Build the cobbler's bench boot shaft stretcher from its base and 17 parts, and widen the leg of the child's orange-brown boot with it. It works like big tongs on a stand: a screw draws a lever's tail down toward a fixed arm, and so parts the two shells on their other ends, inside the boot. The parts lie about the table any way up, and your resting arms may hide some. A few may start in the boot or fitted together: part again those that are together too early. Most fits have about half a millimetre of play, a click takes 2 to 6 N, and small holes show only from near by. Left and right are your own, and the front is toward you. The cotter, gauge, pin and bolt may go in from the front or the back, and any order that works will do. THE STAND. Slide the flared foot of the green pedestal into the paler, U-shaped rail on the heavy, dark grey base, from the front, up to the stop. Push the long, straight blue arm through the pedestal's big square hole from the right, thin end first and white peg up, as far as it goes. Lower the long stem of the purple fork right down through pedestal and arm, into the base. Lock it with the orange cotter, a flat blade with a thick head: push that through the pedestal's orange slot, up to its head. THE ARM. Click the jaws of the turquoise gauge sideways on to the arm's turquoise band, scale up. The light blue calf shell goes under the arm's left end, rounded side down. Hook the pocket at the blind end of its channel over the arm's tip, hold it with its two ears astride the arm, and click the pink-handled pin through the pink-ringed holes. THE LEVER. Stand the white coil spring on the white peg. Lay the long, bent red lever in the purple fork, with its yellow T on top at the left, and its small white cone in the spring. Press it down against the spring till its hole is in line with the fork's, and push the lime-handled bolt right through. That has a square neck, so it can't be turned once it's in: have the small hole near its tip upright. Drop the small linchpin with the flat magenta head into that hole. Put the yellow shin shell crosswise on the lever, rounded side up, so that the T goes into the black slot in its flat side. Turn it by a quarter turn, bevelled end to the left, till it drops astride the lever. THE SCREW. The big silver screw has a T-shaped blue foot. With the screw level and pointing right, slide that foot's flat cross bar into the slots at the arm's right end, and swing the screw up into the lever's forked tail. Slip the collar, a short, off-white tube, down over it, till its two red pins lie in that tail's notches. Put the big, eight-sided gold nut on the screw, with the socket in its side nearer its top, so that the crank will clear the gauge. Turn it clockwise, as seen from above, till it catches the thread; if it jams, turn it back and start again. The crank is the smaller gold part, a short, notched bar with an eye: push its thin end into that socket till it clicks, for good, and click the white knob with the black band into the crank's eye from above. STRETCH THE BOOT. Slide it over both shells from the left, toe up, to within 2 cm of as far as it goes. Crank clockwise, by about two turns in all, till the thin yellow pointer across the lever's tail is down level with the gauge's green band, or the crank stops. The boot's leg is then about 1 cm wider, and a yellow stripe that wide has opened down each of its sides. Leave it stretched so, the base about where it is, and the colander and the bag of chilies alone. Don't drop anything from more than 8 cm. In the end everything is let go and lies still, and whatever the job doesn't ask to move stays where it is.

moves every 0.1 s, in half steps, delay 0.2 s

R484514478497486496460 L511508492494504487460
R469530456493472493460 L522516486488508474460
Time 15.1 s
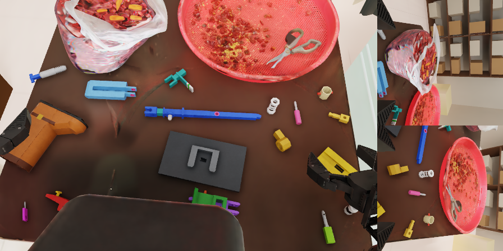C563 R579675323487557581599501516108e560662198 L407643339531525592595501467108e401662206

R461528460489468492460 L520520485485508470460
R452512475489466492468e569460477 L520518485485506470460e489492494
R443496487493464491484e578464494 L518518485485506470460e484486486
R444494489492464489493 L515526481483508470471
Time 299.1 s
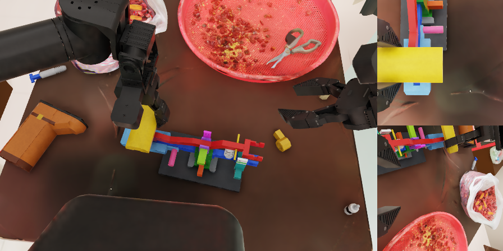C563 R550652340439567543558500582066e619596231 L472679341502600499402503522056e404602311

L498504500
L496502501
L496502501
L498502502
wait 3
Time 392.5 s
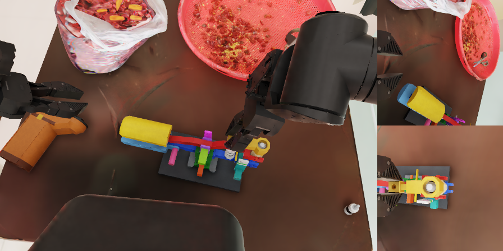C563 R521665323474596504483500401020e595576280 L434667349568567531542500409031e353603256

R512502498
R510502498
R510502498498502498490
R510502498
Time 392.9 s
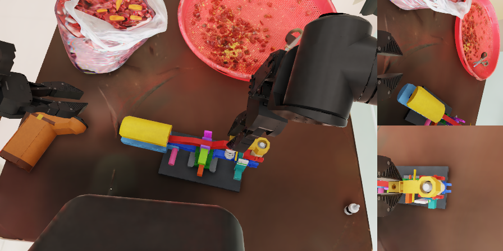C563 R522665322474596504483500401020e595576280 L434667349568567531542500409031e353603256

R512504498
R512504498
R512504500
R512504498
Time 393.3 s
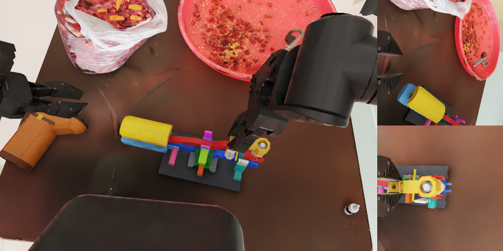C563 R522665322473596504483499401020e596576279 L434667349568567531542500409031e353603256

R512504498
R510504498
R510504498
R510504498
R510504498
R510502500499502496531
R508502501499502496531
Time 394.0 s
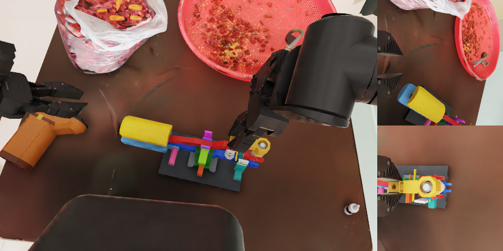C563 R522665322473596504483499401020e596576279 L434667349568567531542500409031e353603256

R520460499500500500525
R540420494500500502510
R559448499505498503500
R566496496503496506500
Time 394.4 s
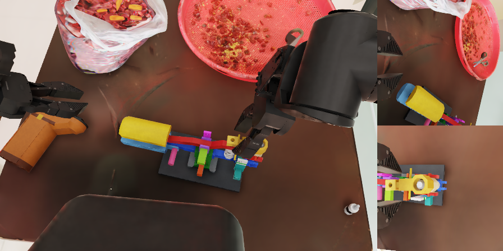C563 R526660321474597502483498401048e598575276 L434667349568567531542500409031e353603256

R569520485499498506500
R541514491
R538516486501498504500
R551522480501494506500
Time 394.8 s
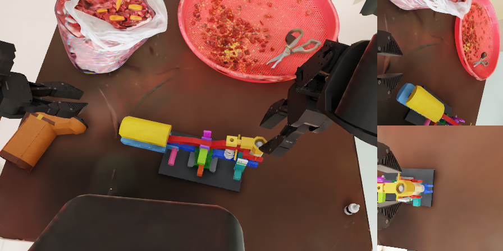C563 R539658320471596504485499401050e607577263 L434667349568567531542500409031e353603256

R563528474499496506500
R540518484
R538518482499500506500
R551522476501496506500
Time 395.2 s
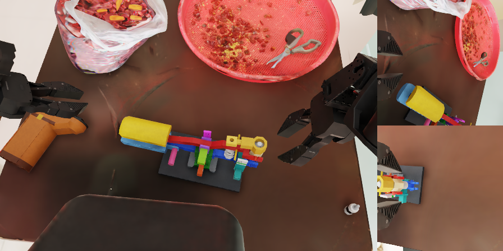C563 R549662317468595503488499401050e614584252 L434667349568567531542500409031e353603256

R560530470499498508500
R536518482499498506500
R538518484501498506500
R551522478501496506500
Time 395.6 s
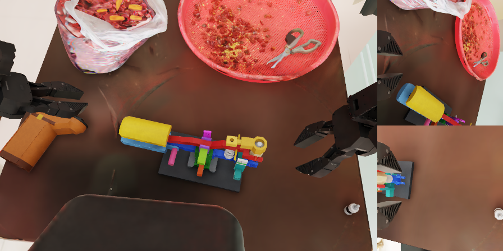C563 R559667312464593502491499400050e618593240 L434667349568567531542500409031e353603256

R562530470499498506500
R540520482
R540520482499500506500
R553522477501496506500
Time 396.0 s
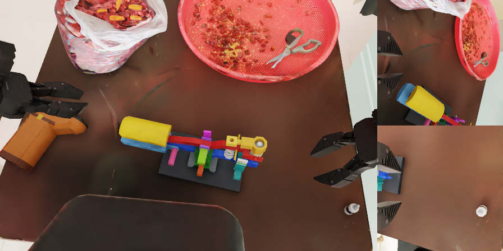C563 R568671308461592502495499400050e618601229 L434667349568567531542500409031e353603256

R565528474499498506500e497508454
R540518482e498492474
R544520481499500504500
R555524477501498506500
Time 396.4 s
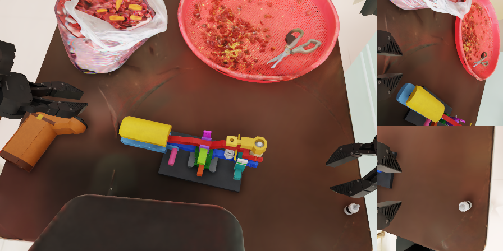C563 R578675304457590501498499400050e618604222 L434667349568567531542500409031e353603256

R569528473499500506500
R544518481e500488490
R544518483501498504500e501482496
R551520480501496504500
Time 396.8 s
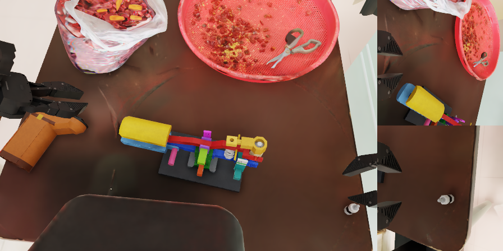C563 R588679300453589500499500400050e617605217 L434667349568567531542500409031e353603256

R557524479499500504500
R546518483499498504500
R528524485
R513526492
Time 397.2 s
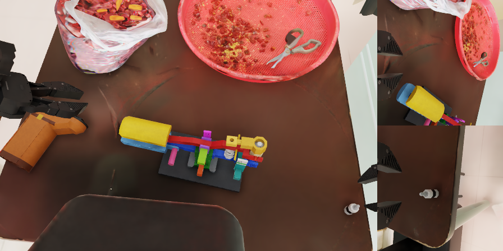C563 R597682296451587500502501400050e617603217 L434667349568567531542500409031e353603256

R507526493e504486514
R505520495498498502500e504484514
R505518491
R505516495
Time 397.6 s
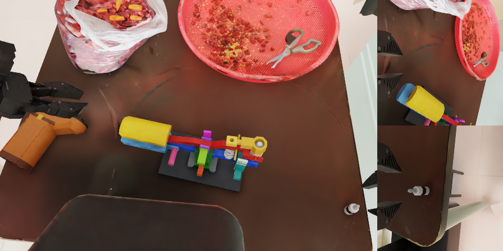C563 R601687294450586499503501400050e618602218 L434667349568567531542500409031e353603256

R503514495
R504512497
R504512497
R502510498
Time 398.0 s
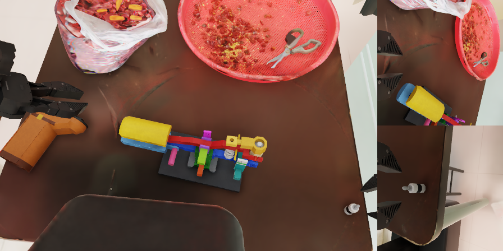C563 R601690293449586498503500400050e618601220 L434667349568567531542500409031e353603256

R502506498
hold
hold
hold
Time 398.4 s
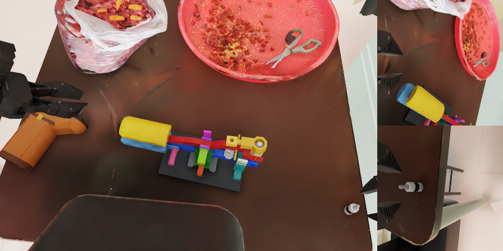C563 R602691293449586498503500400050e618601220 L434667349568567531542500409031e353603256

hold
R490518500
R482532501
R479534495
R487520496
R489516498
R490516500
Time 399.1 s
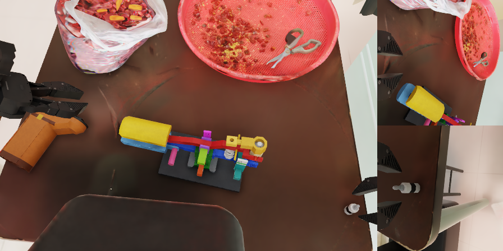C563 R599697293449586499503500400050e618601222 L434667349568567531542500409031e353603256

R489516498
R489514498
R492512499
R492512499
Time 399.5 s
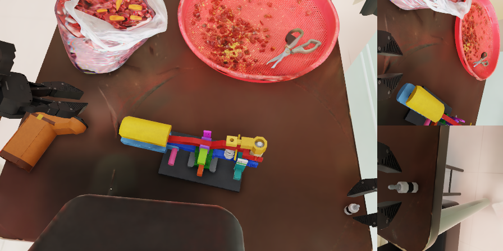C563 R597700293449586499503500400050e618602223 L434667349568567531542500409031e353603256

R492512499
R493512497
R496506499
hold
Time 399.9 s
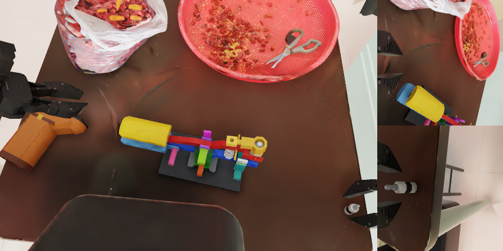C563 R596702293449586499503500400050e618602224 L434667349568567531542500409031e353603256

hold
hold
R498500500500500500460
R498500500500500500460
R500500500502500500468
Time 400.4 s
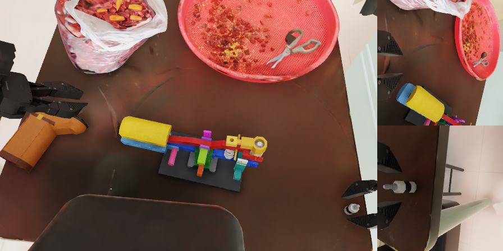C563 R595703293449586498503500400045e618602224 L434667349568567531542500409031e353603256

R500500500502500500486
R500500500500500500491
R500500500500500500491
R500500500500500500491
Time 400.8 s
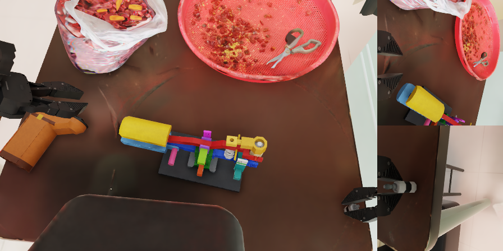C563 R595703293449586499503500400019e618602224 L434667349568567531542500409031e353603256

hold
R489472498501500504490 L518498485496502490508
R477444496499500508490 L537496468493504481508
R476436502502500510490 L539502464491506479506
R456462501502500516490 L539504464491506479500
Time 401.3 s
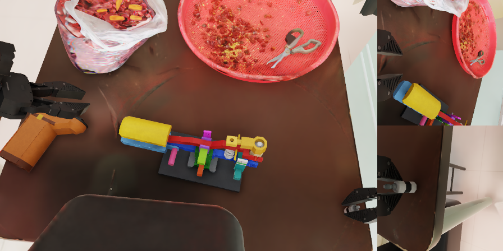C563 R594699292448585497503499400019e618602223 L437666348571563530542496409034e353603256

R437486496502502524490 L539504464491504479500
R431498489498500525490 L538504462491506479500
R433496488494500527490 L546502456490506475500
R428486493495500533490 L553502453487506472500
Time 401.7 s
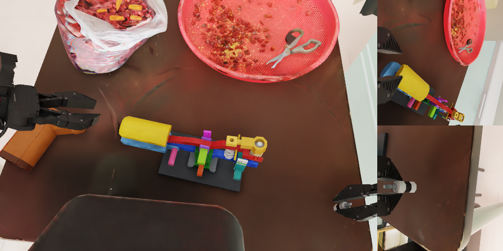C563 R584692292437577499502501400019e618602220 L445666341581553524537485408038e353604256

R454492493497500523490 L539504464489506481500
R461490494495502521490 L538504462491506481500
R449478498492504530490 L550498456490506473500
R463486498495500521490 L538506462489506481500
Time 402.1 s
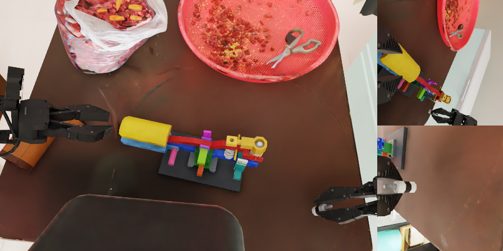C563 R571690290422563498502498400019e618602224 L454665333590540518530473408038e354606257

R467486497493502521490 L539504464491506481500
R454472501491504530490 L550496456490506473500
R467484495493502519490 L537506462489506481500
R469484497493504519490 L537506464491506481500
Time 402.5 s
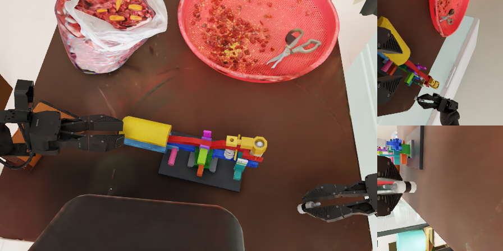C563 R562685291412547498500494400019e618603229 L463664326596524512521463409038e355609261

R458472501490506528490 L548498460490506473500
R467482497491502520490 L537506462489506481500
R471482496491504520490 L535506464489504481500e514536514
R462470502490510528490 L546498458490504473500e522550521
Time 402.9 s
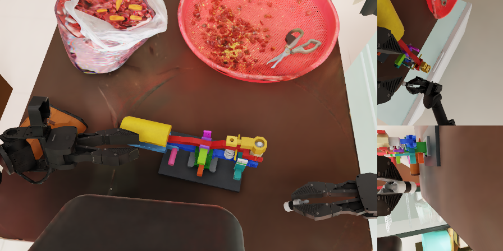C563 R554680291405531499498489401019e618604233 L471663318599509507510455411038e358614266

R469482497491506520490 L537502464491506479500
R469482495491506520490 L535504466491506481500
R462470502490510528490 L546500460490504473500
R469480497491506520490 L538504462491504479500
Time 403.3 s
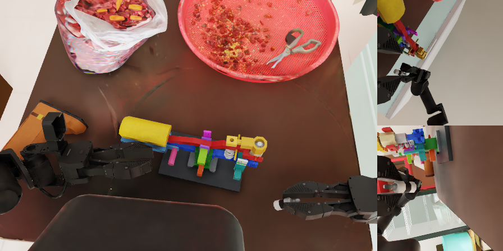C563 R548675292401516503494482402019e618605236 L479663311600494503500449414038e361622270

R469482495491508518490e499512496 L537506464489506481500
R464472504488514526490e499516494 L546500460488506476500
R473480498491510520490 L539502464491506481500
R473484496493508517490 L541498475494504487500e528542500
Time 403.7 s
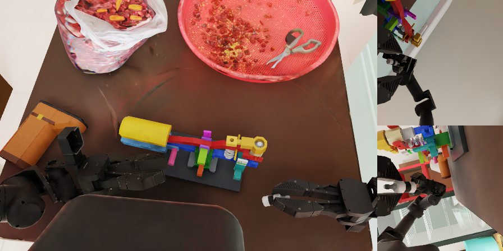C563 R542669293401500510490474404019e617606238 L487662304597477501488444418038e368631274

R470476505491512522490 L556488481496502488500e535544503
R469480499491510520490 L558484481494502489500
R464476500489514522490 L529492491497500492500
R458470505486518528490 L508498499
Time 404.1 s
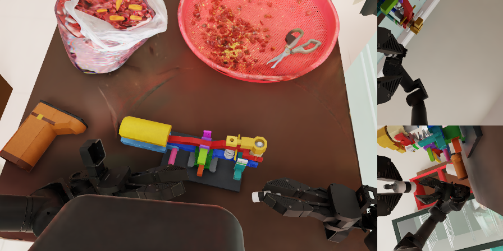C563 R536665294403487519487467407019e617609238 L497660298594467499479442421038e374640276

R453470499487518530490
R452472502487520530490
R450474502486520528490
R452478502488518526490
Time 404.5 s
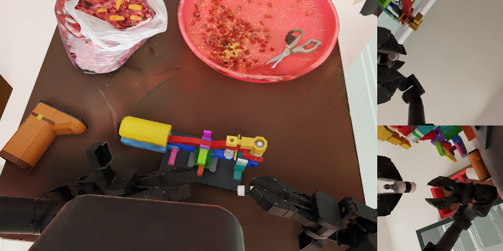C563 R528659296411470534481456412019e615613241 L500660298594465500478442422038e377642276

R466486501493512519490
R470492501494508513490
R475494506496508511490
R476492504498506511490
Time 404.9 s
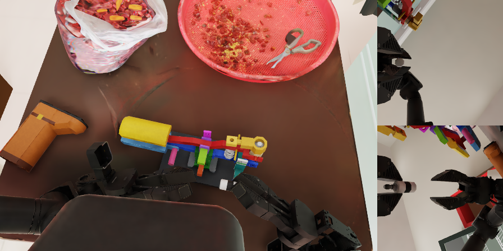C563 R521655296420460545479448417019e613620245 L500660298594465500478442422038e377642276

R481494505497504507490e490524500
R484496502499504506490e493520493
R488496504499504506490
R486498502499504504490
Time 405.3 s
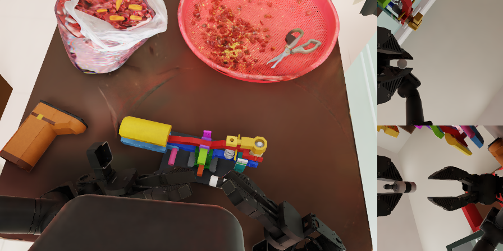C563 R516654298426456551478444420019e610626247 L500660298594465500478442422038e377642276

R488496504499504504490
R488496502499504506490
R492496503
R496498501e500504488
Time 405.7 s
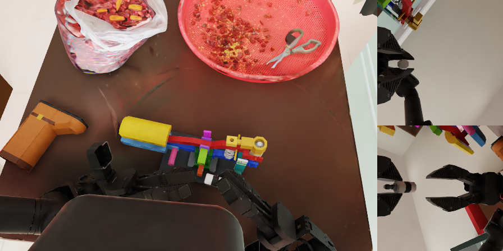C563 R513654299429455553478443421019e608629248 L500660298594465500478442422038e377642276

Re504500487
hold
hold
hold
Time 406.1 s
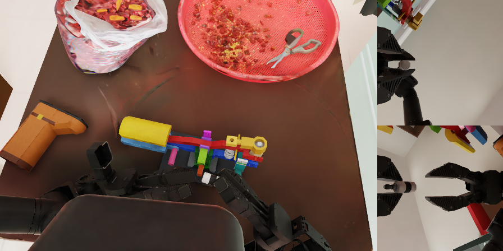C563 R512653299430454554478442421019e608630247 L500660298594465500478442422038e377642276

L516492499
L533482501
L530478497
L518486499
L514492498
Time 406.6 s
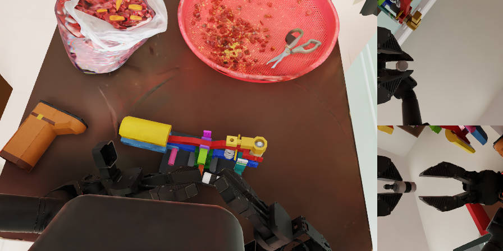C563 R513653299430454554478442421019e608630247 L504658298594465501479441422038e378643278

L514492498
L514492498
L512492498
L510492498
